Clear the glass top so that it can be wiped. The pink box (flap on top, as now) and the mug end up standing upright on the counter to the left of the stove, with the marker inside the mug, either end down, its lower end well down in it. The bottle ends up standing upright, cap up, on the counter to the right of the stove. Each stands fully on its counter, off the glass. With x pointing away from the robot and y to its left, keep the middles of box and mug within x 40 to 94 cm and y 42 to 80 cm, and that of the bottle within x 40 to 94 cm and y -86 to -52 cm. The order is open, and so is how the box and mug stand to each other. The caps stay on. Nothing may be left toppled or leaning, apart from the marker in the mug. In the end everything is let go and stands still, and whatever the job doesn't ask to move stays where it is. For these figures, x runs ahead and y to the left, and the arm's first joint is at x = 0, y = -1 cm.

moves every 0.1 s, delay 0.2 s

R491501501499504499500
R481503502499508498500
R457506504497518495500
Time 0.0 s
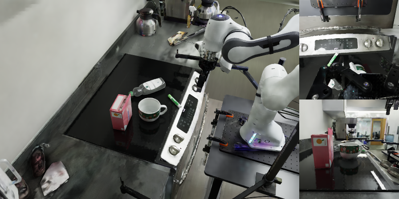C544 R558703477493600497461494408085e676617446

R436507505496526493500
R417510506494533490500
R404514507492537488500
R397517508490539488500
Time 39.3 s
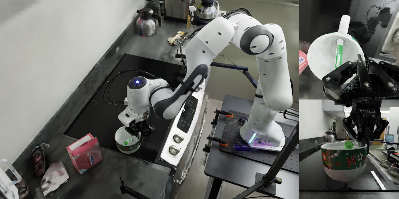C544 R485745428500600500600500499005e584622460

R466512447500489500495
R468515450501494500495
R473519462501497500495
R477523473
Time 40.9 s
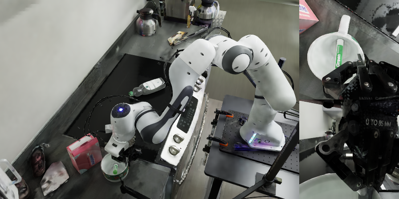C544 R472756406500600499599500517005e569637453

hold
R501500502
R501500502
hold
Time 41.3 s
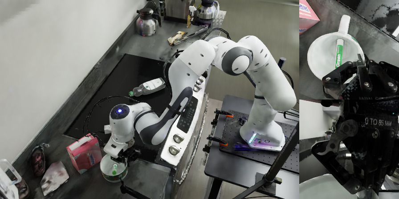C544 R472756406500600500599500517005e569638452

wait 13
R502500499
R502500499
R502500499500500500529
R502500499500500500529
R502500499500500500526
R502501499500500500517
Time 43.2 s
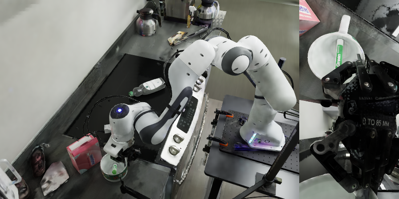C544 R471755406500600500599500517017e569637452

R503502499500500500508
R502502500
R501502500
hold
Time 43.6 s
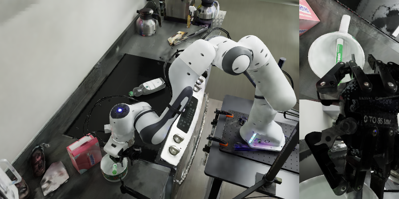C544 R472755406500600500599500517034e569637452

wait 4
R499490500
R499480500
R500468505501502500500
R502459511501503499500
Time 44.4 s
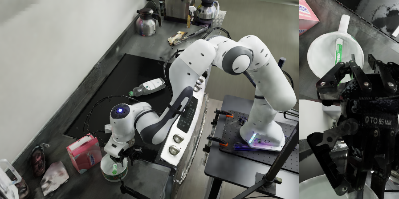C544 R472754406500600500599500517034e570636452

R506467531503508498500
R508477549504513498500
R510490569506519497500
R511498584507523497500
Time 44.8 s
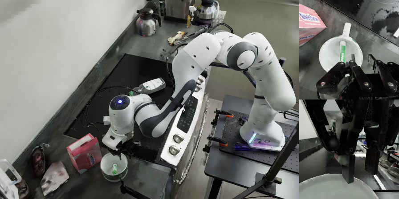C544 R470745411498600502599502512034e573632454

R511501590508525497516
R511501592508526497516
R510499590509526496531
R510498589509526496522
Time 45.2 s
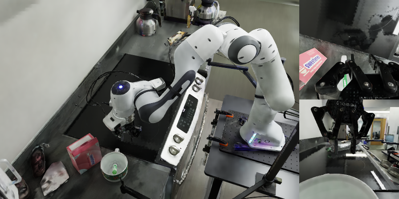C544 R472744440501599510599501486047e576628459

R508498588509526496528
R507498588509526495519
R506498588509525494513
R502498587508525494500
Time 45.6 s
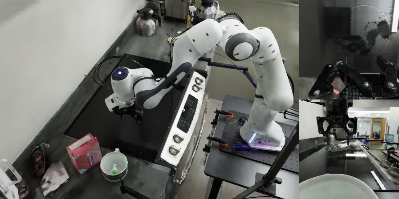C544 R475744468508598518592500460081e577627464

R498500583507525494500
R495503581507524494500
R494505575506523493500
R492506570505521493500
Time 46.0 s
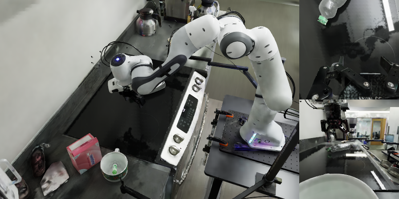C544 R478742496517596523578501437085e576630470

R491506564504520493500
R490506559503519494500
R490509555502518494500
R490511552502517494500
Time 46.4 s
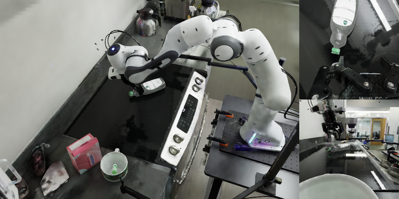C544 R480742519528593524563501422085e571637476

R491523542500514495500
R492534532499512496500
R494548517498508497500
R497557507498504498500
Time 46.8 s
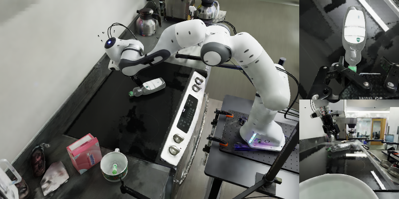C544 R481745536535591523551502414085e566647482

R497554499498502499500
R496549497
R495538497
R496531498
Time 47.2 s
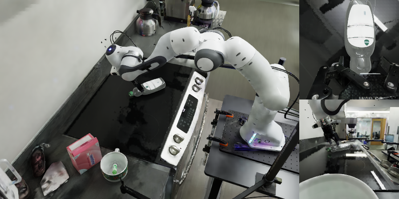C544 R483761539538590522548501412085e563656485

R495520497
R495513496
R494508496
R494506495
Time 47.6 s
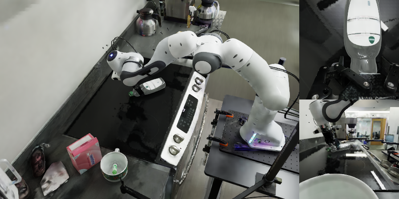C544 R484767540538590522547501412085e561659486

R494506495
R494506495
R494505495
R495504497
R496502499
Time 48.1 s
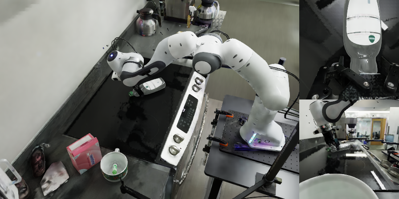C544 R483768539538590520547500412085e561660486

R497501500
R498500500
hold
hold
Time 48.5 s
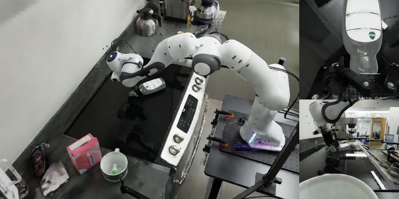C544 R482769539537591520546500411085e561661485

R502499500
R502499500
R502499500
R502499499
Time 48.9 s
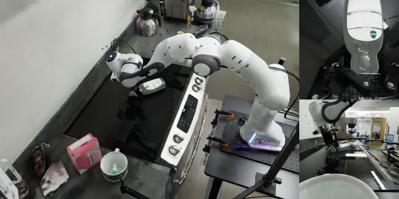C544 R482769539537591520547500412085e561661485

R502499499
R502499499
R502499499
R502499499
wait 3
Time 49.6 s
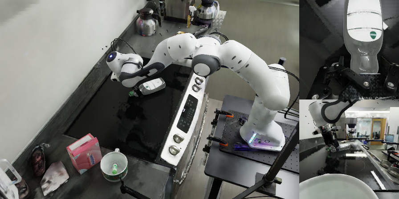C544 R482769539538590520547500412085e561661485

R501499498500500500460
R501498497500500500460
R501498497500500500460
R501498497500500500460
R501498498500500500460
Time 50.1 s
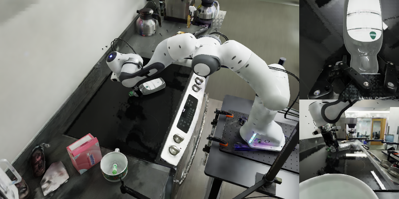C544 R482769539538590520547500412062e561661485

R502499498500500500460
R502488499500500500460
R502478499500501500460
R505453504499502503490
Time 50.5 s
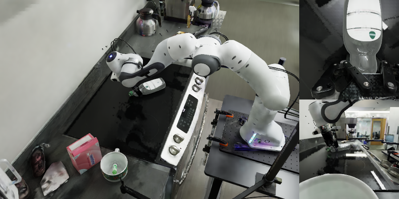C544 R482768539538590520547500412056e561660485

R507433509498503505490
R515417519496505510490
R523410527494508514490
R531410533493509517490
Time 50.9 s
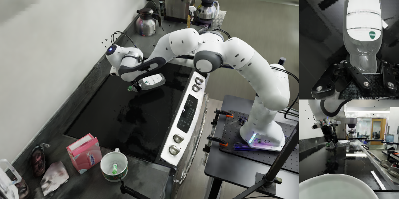C544 R481756540535592520546502411056e564654485

R534414535493510520490
R533417534493510521490
R531420531493510521490
R529421530494510521490
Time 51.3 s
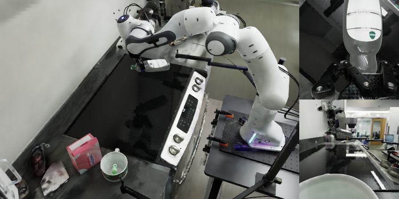C544 R489725553519598510534503406056e578634488

R526421530494509522490
R525422532495509522490
R524422535495510522490
R529429544496511523490
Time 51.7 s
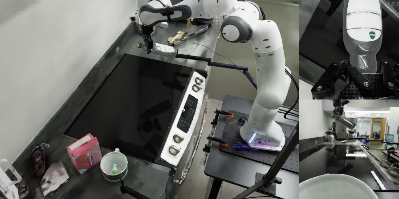C544 R497699563498600501523501403056e593622489

R533435551496511523490
R540452563497511523490
R544466572498512523490
R546483579500512523490
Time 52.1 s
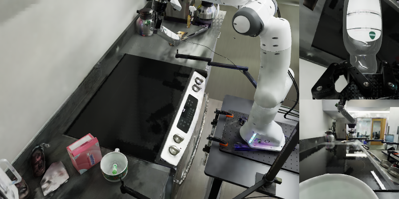C544 R507677577475597497511499401056e604616490

R547495583501512522490
R547502583502512521490
R547504584503511520490
R546504586504511520490
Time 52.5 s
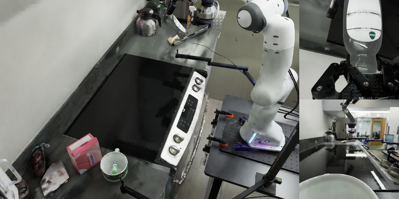C544 R522671600453588499499498400056e611616495

R546504589504512520490
R544511590505512521490
R543518591506513522490
R536541581507514522490
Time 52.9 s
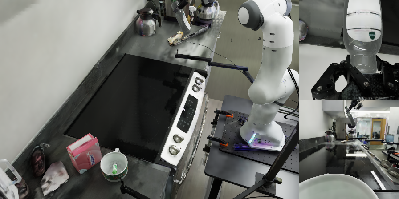C544 R538671622435575507488498401056e616619503

R530560572508514523490
R520578554508513521490
R514590538507513519490
R510591525506511513490
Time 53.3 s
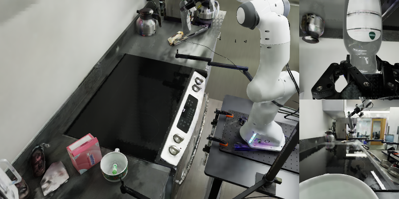C544 R548685643419556520475499403056e619626513

R507587517504509509490
R506575511503506505490
R505567509503504502490
R505553509502503500490
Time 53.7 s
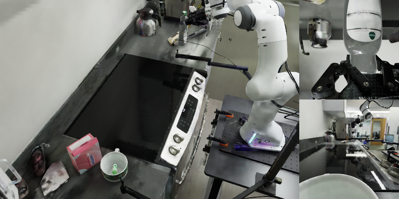C544 R550711647414543528468498405056e619634521

R505542509502503499490
R505529509502502499490
R504521510502502499490
R504513511502502499490
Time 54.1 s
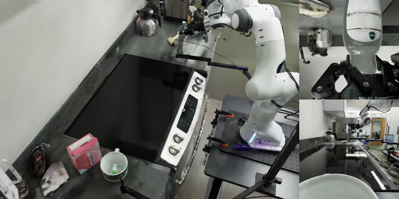C544 R550724647414542529467498406056e619639525

R504509511502503499490
R504507511502503499490
R504506511502503499490
R505506511
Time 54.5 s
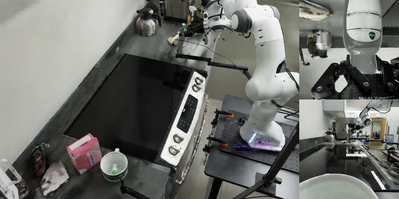C544 R550727647414542529467498406056e619640526

R505507510
R504506509
R502505506
R501503504
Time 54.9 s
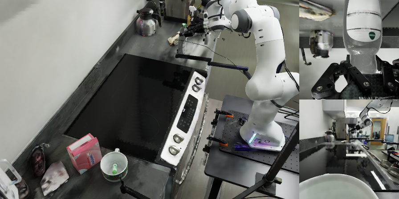C544 R551728648415543531465500406056e619641527

R500500502
hold
hold
hold
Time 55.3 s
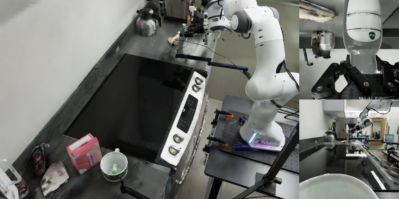C544 R551729650415543532465500406056e620642528

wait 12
R500502498
R500503498
R500503498499500500529
R500503498499500500529
R500503499499500500529
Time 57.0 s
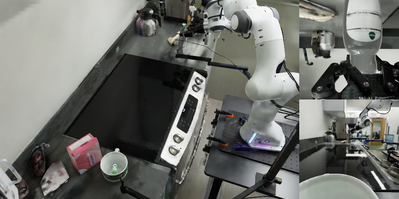C544 R551729650415542532465500406056e620642528

R500502499500500500521
R500502499500500500512
R500502499
R500502499
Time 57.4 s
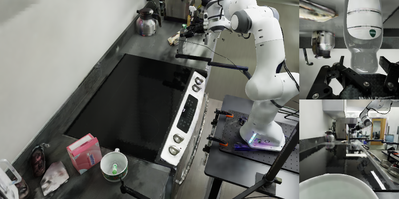C544 R551729650415543532465500406085e620642528

hold
hold
hold
hold
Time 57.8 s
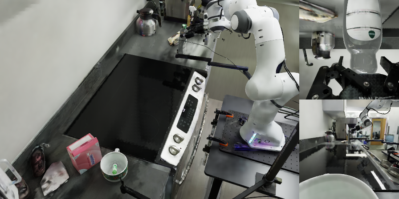C544 R551729649415543532465500406085e620642527

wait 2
R509495497
R518491493
R534476487
R548462481
R546444479
R539433477
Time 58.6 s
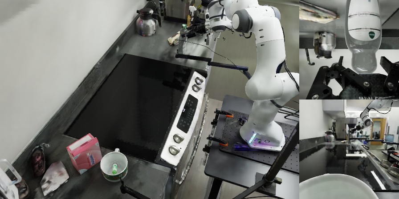C544 R557726649416543534463501407085e622638525

R525441477498497500500
R515453478497497499500
R507475481496497499500
R504491484495497499500
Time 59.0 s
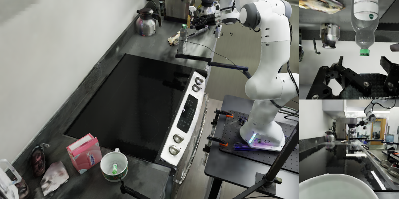C544 R567710647416540535463503407085e626630519

R503500487495497499500
R503503490495497499500
R503501492496497499500
R503500493496498499500
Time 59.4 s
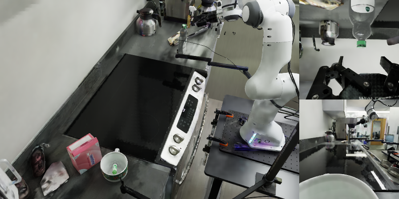C544 R567705645415540535463503407085e626626516

R503499495497498499500
R502498496
R501497498
R501498499
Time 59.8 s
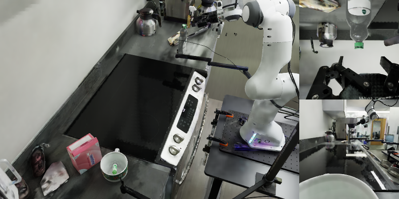C544 R568706643415542532465500406085e627626516

hold
hold
hold
hold
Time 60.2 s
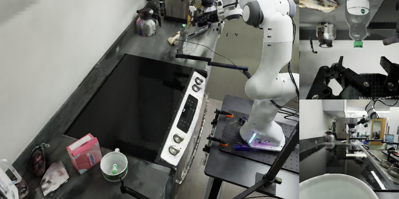C544 R568705643415543531465500406085e627626515

hold
hold
hold
hold
